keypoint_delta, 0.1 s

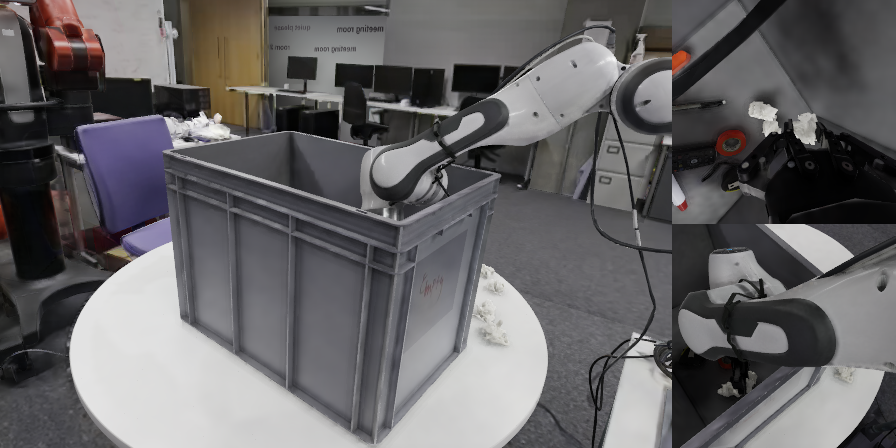R 124 504 775, 7 89 -46, 17 -46 -87, 38. Camera 649, 2 37 93, 100 -5 0

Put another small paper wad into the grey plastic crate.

R510533498499481461486515528
